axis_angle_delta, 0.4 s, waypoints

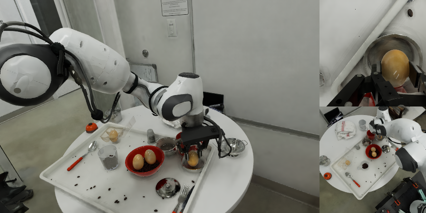R 699 -240 58, -1 0 -100, -67 74 1, 41. Camera 154 -534 620, 70 54 -46, 55 -82 -13

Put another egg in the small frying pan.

position: -0.1 1.1 3.9; rotation: 0.17 -0.11 0.98 1.0; gripper: 5.4
